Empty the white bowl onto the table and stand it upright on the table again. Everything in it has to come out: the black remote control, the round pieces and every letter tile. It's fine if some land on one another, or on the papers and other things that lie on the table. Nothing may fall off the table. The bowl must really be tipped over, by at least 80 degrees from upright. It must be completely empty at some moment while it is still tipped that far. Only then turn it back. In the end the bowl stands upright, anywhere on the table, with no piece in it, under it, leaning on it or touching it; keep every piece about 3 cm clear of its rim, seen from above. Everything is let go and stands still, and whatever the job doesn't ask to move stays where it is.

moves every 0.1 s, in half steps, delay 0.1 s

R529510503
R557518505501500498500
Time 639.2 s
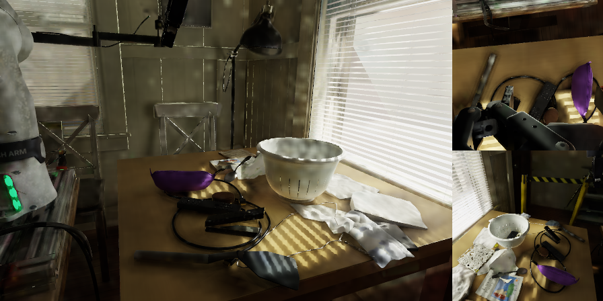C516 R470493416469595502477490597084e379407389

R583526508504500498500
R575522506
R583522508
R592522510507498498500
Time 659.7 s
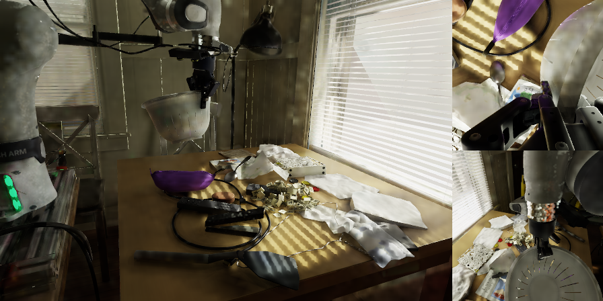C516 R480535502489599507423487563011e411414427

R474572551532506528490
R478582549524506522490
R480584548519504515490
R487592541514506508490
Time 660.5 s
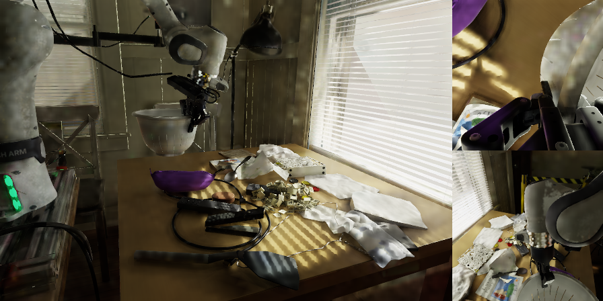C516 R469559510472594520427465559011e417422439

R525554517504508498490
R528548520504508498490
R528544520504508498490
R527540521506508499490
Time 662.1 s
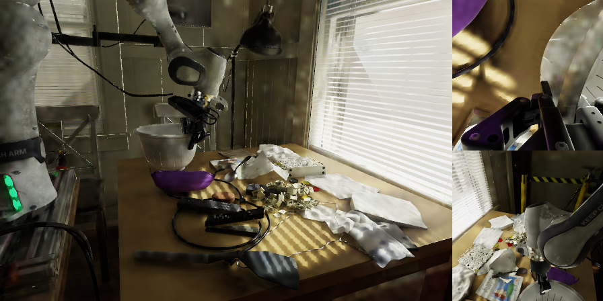C516 R471572511472593522428464560011e422429446

R514508508
R505504507
R502502504
hold
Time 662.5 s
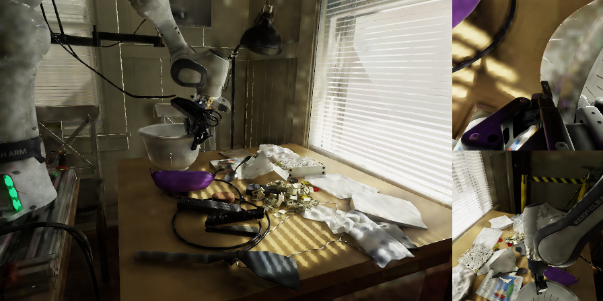C516 R472573512473593524429464560011e423430446

hold
hold
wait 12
R500502497497500500535
R498502496497500500535
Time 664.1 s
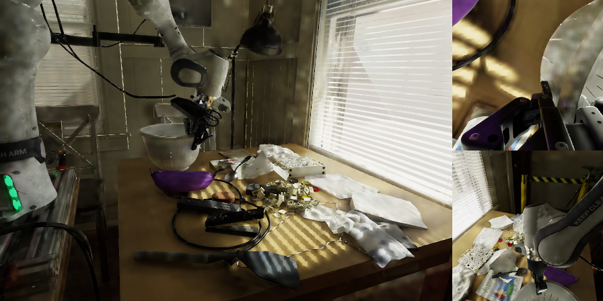C516 R472573513473593524429464560012e423430446

R498502496499500502533
R498500496499500502524
R500496497499500502515
R501494498500500500507
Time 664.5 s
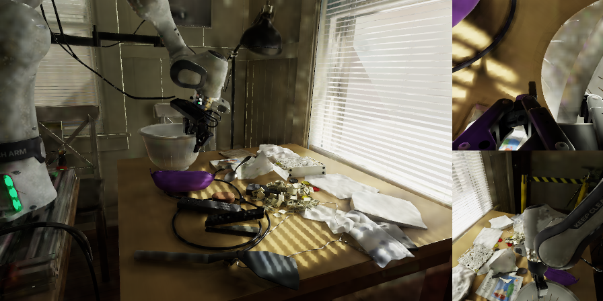C516 R472574512473594523428465560045e423431447

R501494498
R501494498
R501494498
R501494498
R501494498
R501494498
R501494498
R506468492500500500520
R514442486499500502520
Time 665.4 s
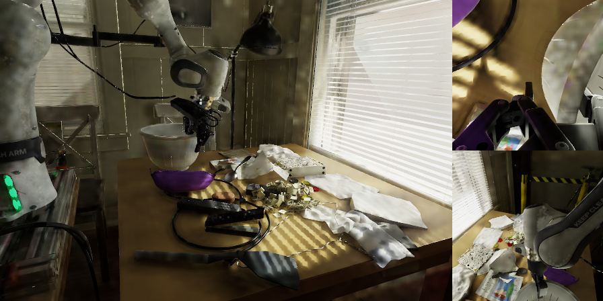C516 R473573512474594523428465560048e422429446

R523404475500500503536
R525376466502500504527
R526358462502500504519
R521352458501500506510
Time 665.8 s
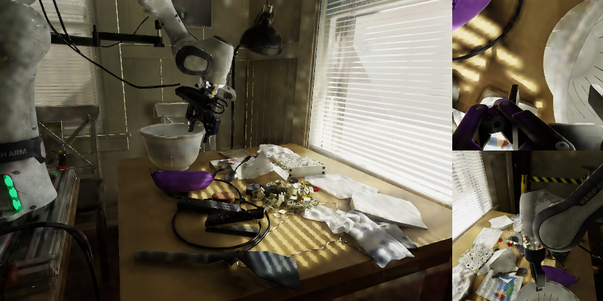C516 R480555509475594523428466560083e420423438

R506394467
R493440477
R486482486
R483508489
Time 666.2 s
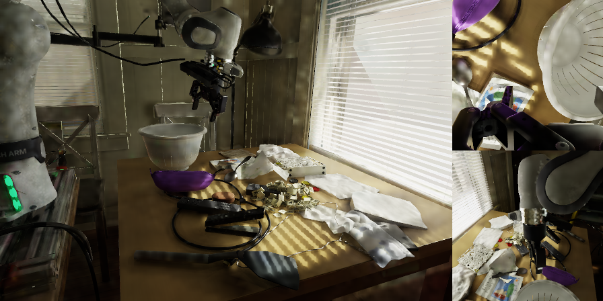C516 R482544506475594524428465560084e419418431

R483514492
R490510497
R496504502
R499500504
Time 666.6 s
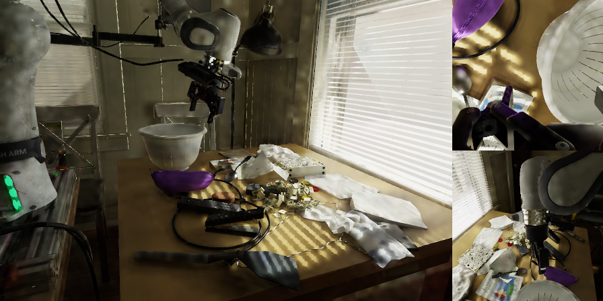C516 R480545505473594523429465561084e418418431

R502500504
R503500503
R505500504
R505500504
R505500504
R505500504
R505500504
R503500503
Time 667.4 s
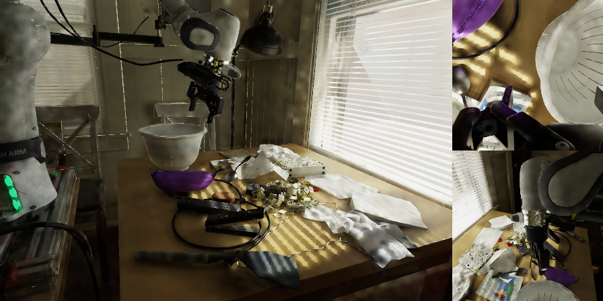C516 R480545505473594523429465560084e418418431

hold
hold
hold
hold
